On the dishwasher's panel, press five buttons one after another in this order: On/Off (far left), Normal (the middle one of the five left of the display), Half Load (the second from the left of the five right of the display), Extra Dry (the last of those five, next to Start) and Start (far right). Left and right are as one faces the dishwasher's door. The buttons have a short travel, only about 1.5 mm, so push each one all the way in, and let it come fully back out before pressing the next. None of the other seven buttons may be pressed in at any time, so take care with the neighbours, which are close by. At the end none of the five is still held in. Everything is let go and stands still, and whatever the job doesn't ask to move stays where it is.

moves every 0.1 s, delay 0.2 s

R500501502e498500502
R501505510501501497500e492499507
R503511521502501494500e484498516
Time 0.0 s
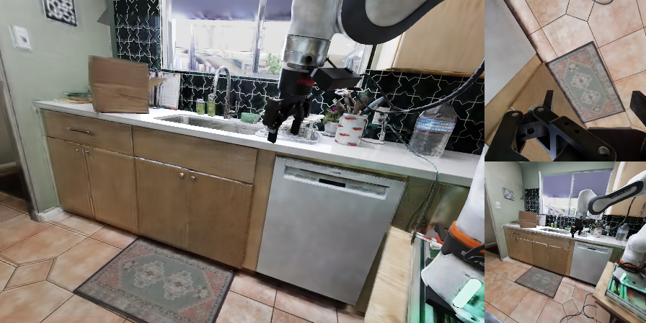C520 R533530378500598521428514432088e645436328

R505518537504502489500e473497526
R507526553506504485500e461498538
R508532566507506482500e450500548
R509539578509507479500e441505557
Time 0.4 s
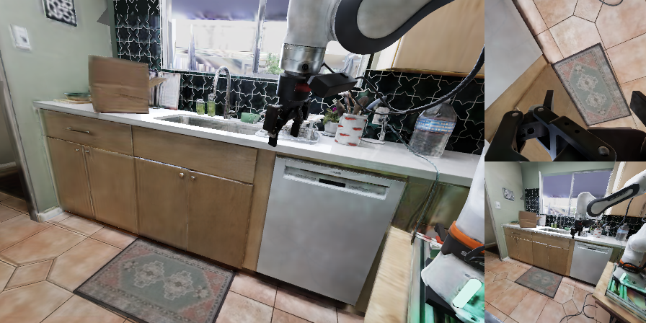C520 R536534385507597525429522433088e640436333

R512546589510507477500e435512565
R516551597512507476500e431520569
R520556602515507474500e429530571
R524559605517506473500e430539572
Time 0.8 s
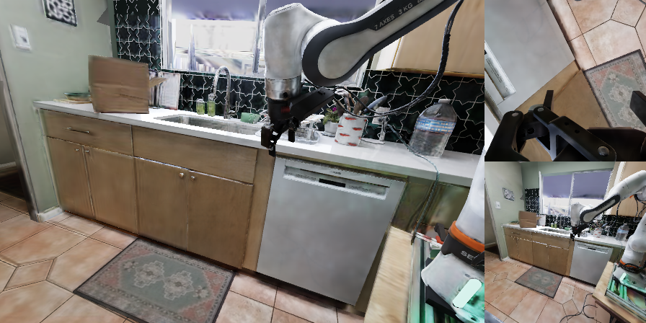C520 R542547410528590534433544440088e626438347

R527560606519505474500e434548572
R530560605520503474500e439556569
R532558602521501475500e445562564
R532555595521500477500e451565558
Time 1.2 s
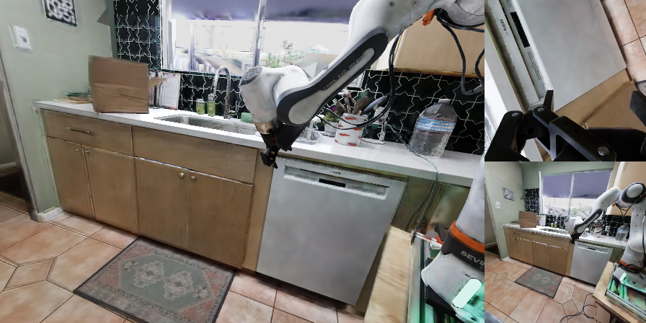C520 R553565440552571548448571452088e608448366

R530550587521498479500e458567551
R526544577520497481500e465565543
R522538566518496483500e472561536
R516530554516496486500e478554528
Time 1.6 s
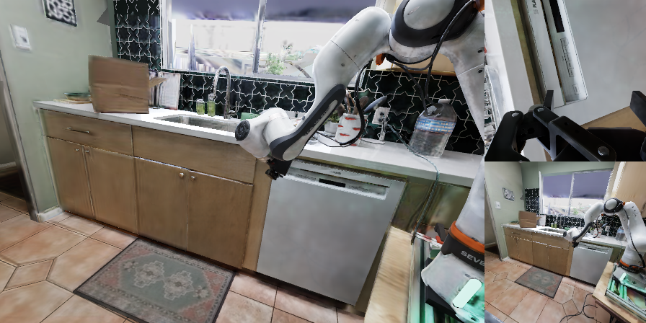C520 R565582467564546561468589467088e596465382

R511522542513496489500e484544521
R505512530510497493500e489531514
R501503519507499496500e494518508
R498497512505500499500
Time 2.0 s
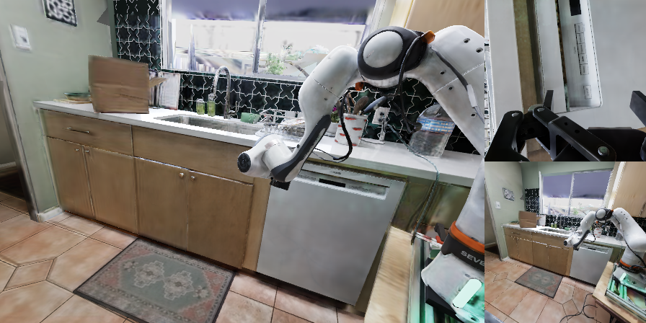C520 R570592479566530569481595477088e590477389

R497494508504500500500
R498493506504500500500
R499494505503500500500
R499495504503500500500
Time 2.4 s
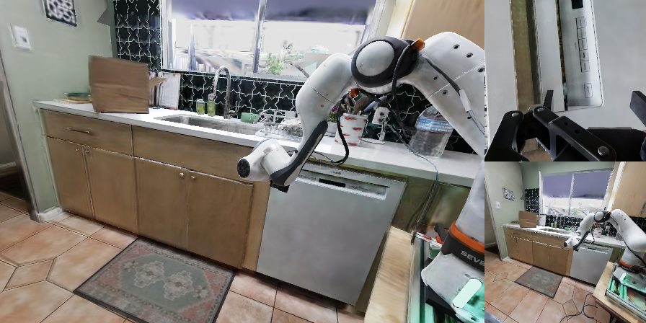C520 R570592481566528570482596478088e589481390

R499497503
R500498502
hold
hold
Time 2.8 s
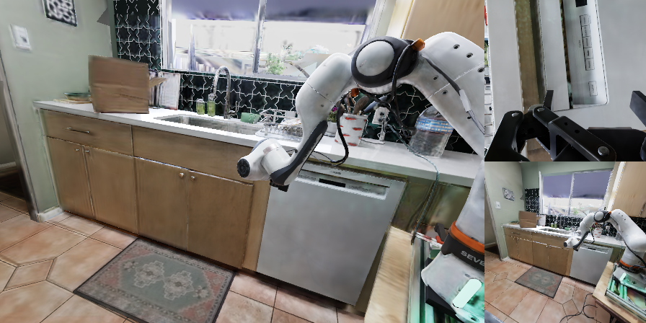C520 R570591482566526570482597481088e589481390

hold
hold
hold
hold
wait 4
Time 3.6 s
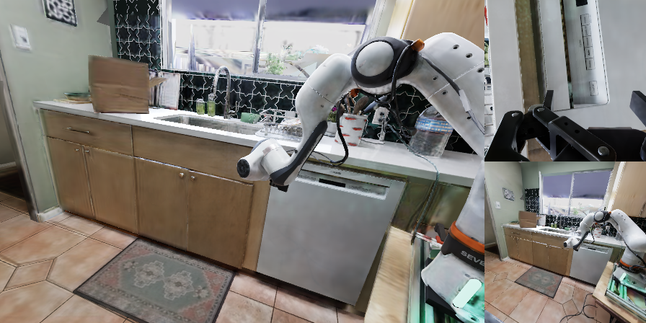C520 R570591482566526570482597481088e589481390

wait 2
R506506509500500500460
R512511518500500500460
R518516526500500500460
R519520530500500500460
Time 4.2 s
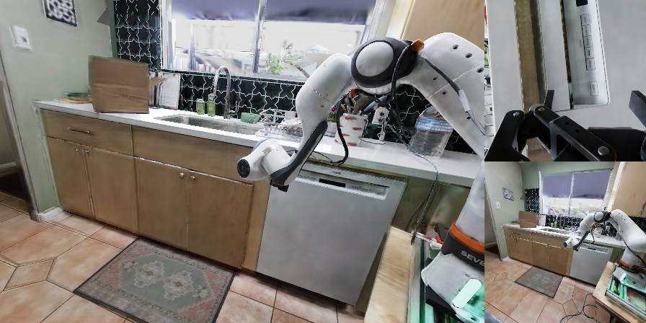C520 R571591483566526570482597481082e589481391

R513517524499499501460
R507516520499499501460
R502514518499499501460
R500511516499499501460
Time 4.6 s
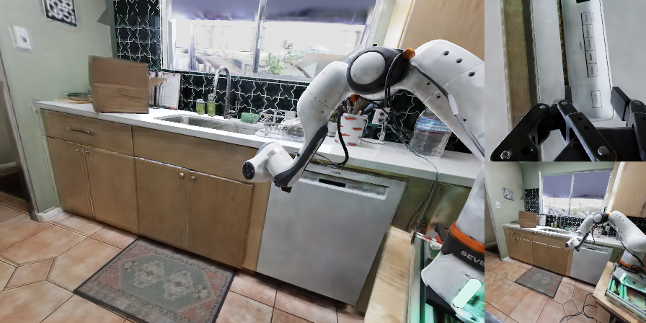C520 R577596491567525570483597482041e591485395

R500511515499498501468
R499508512499498500477
R499506509499498500486
R498504507499498500495
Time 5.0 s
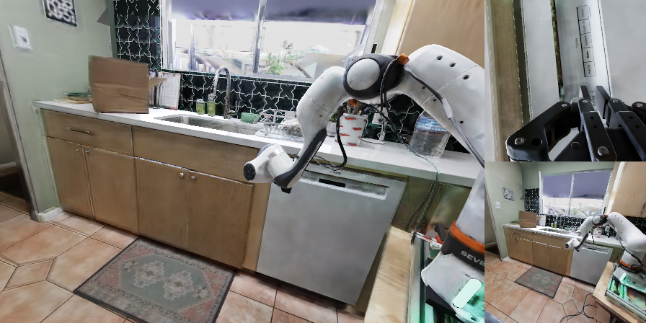C520 R578598493567525570483597482010e591488397

R498504505
R498503505
R498503505
R498503505
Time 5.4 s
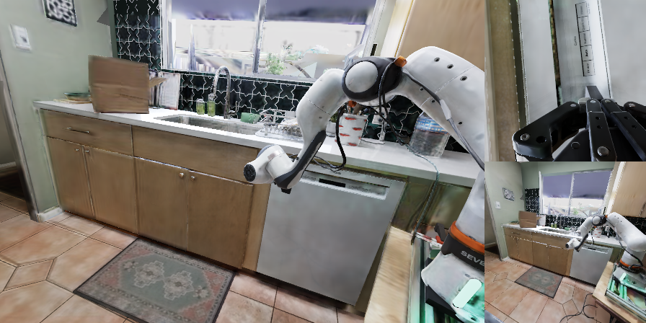C520 R578599494567524570483597483000e591489397

R498503505
R499502504
R499501503
R499502504
R499503505
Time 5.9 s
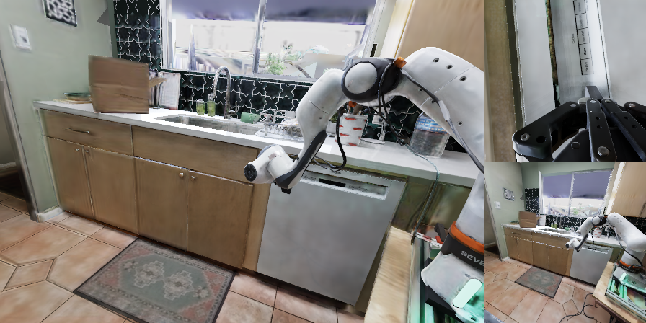C520 R578600496566526570482597482000e591489397

R500504506
R502504508
R502505508
R503506510
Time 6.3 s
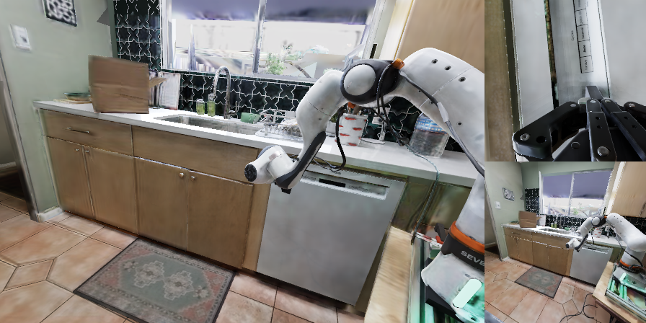C520 R578600497566525571483597481000e591490397

R503505510
R503505510
R503505510
R503505510
R503505510
R503505510
R503505510
R503505510
R503505510
R498496494
R493487479
R506484471
R521481465
R527482468
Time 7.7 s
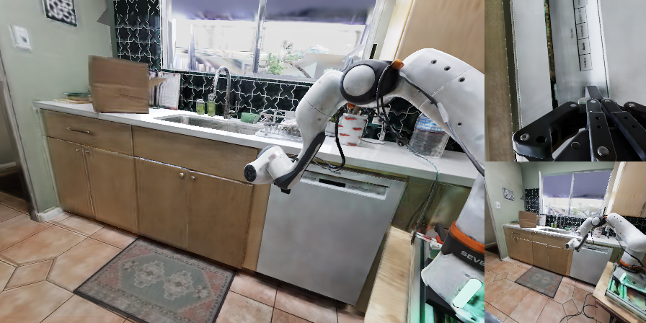C520 R576600496565525572483597481000e590489397

R539484473500503501500
R545487477501503502500
R551491479501502502500
R553494480
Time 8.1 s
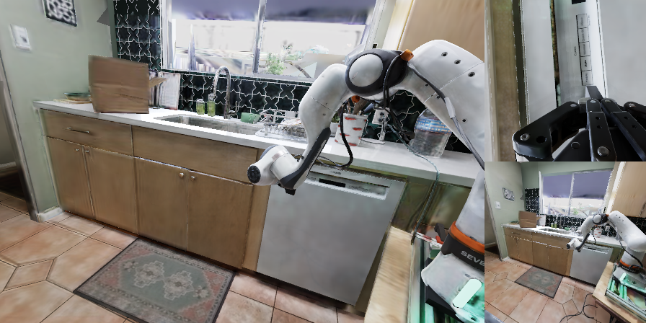C520 R583598490566525571485597480000e592484395

R541498489
R529500498500500503500
R517501504500500503500
R511502506501501503500
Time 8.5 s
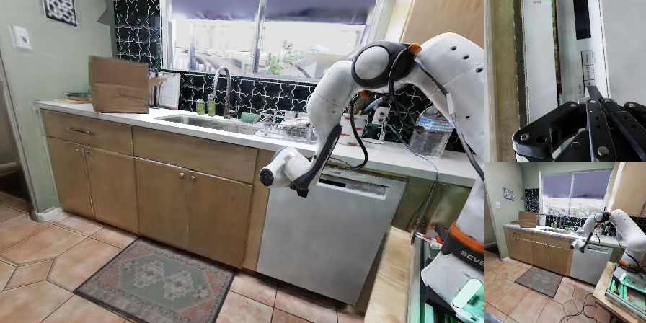C520 R595599488567525570485597480000e595480395

R508503505501501503500
R506504505501501503500
R505505506
R505506507
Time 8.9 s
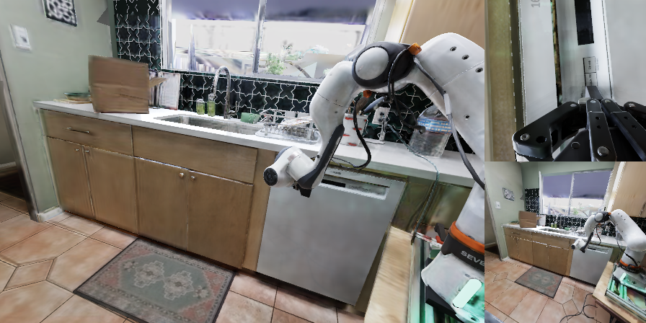C520 R597599490566525570485597480000e596480396

R505506507
R505507508
R506509511
R507511514
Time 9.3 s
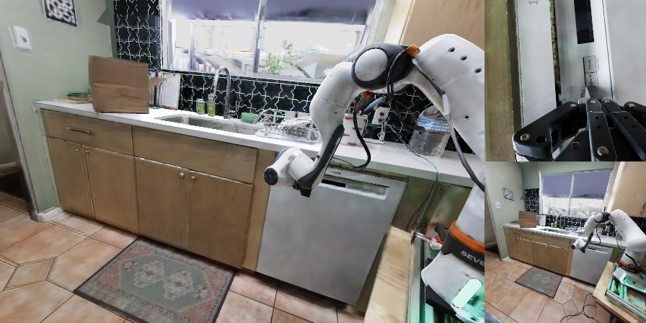C520 R597600491566525570484597480000e596480396

R501499496
R495488478
R508486469
R522483462
R526483466
R537484471
R544486475
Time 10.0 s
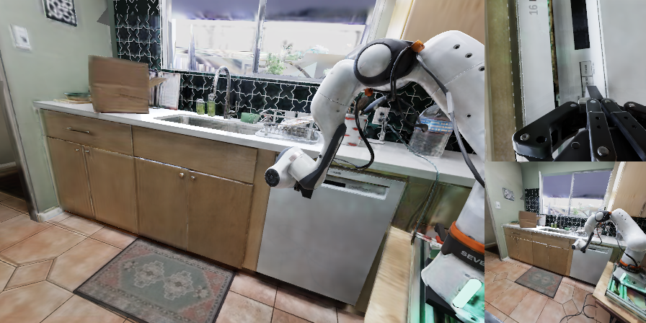C520 R598599487566526571484596479000e597478395

R549488478
R552491478
R553492477
R550493477501500503500
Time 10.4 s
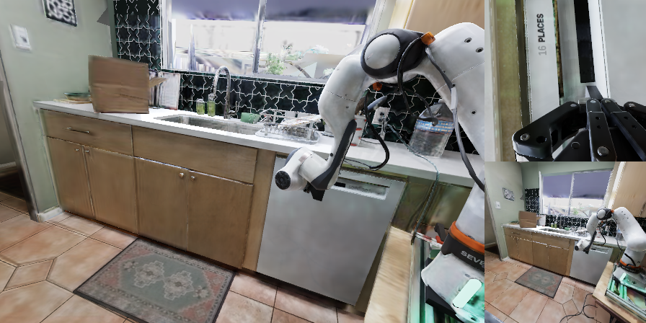C520 R611598481567525570485597480000e600472394

R550492477501500503500
R550492477501500503500
R548492477501500504500
R548493477500501504500
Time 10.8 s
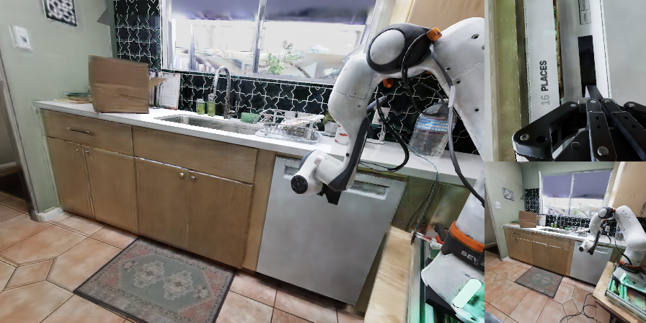C520 R625598477567524571486597480000e604469394

R549493477500501504500
R547492477501501504500
R548492477501501504500
R547493477501501504500
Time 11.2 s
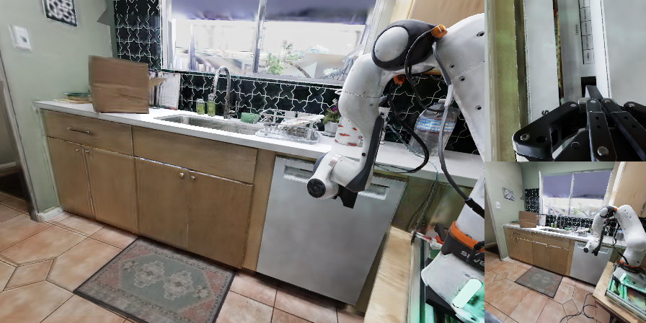C520 R637598474567524571486597480000e607467394

R544493478501501504500
R532493482501501504500
R521497492501501504500
R512500501501501504500
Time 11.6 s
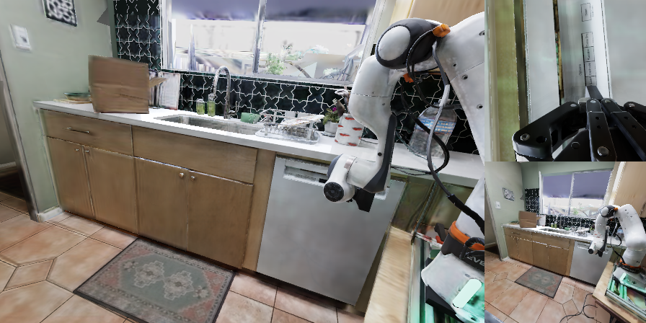C520 R651598470567524570486597480000e611465395

R507500503501500503500
R506502507501501503500
R506504508501501503500
R506505507501501503500
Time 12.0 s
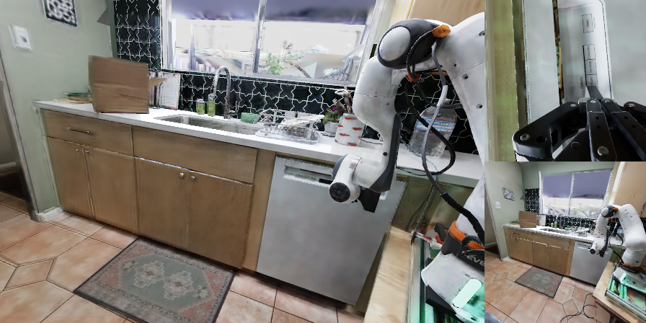C520 R654598470566525571485597480000e613465396

R507507507
R507507506
R507507506
R506507506
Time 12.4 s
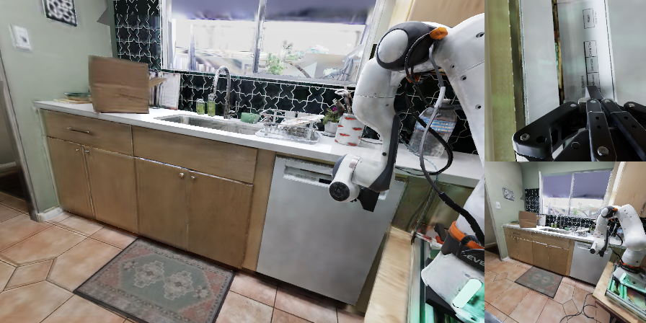C520 R655599473566525571485597480000e613465397

R507507508
R507508509
R507508509
R507508509
R507508509
R507508509
R507508509
R507508509
R507508509
R507508509
R502498493
R497488476
R508487468
R518485461502502502500
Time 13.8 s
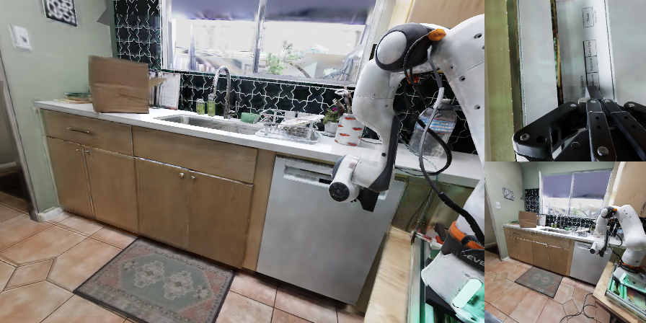C520 R655600473566525571485597479000e613466397

R533486465502502502500
R543488473503501502500
R541489481503501502500
R530493492503501502500
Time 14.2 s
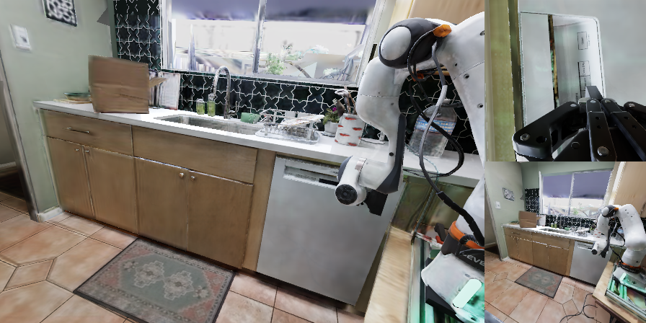C520 R661599465566527570484596478000e614464396

R518497502503501502500
R509499507503501502500
R506502510503501503500
R506505510503501502500
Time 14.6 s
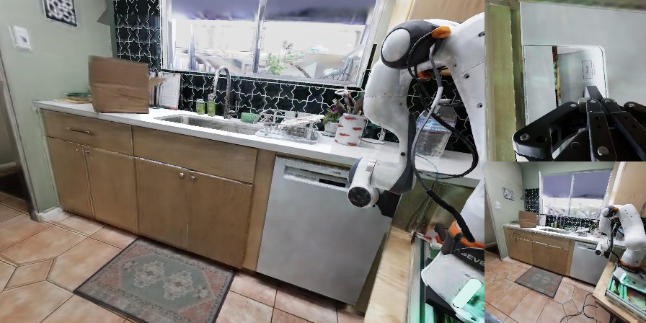C520 R669599464566526570485597479000e617464397

R507506508502501502500
R507507507502501502500
R507507506501501503500
R507507506501501503500
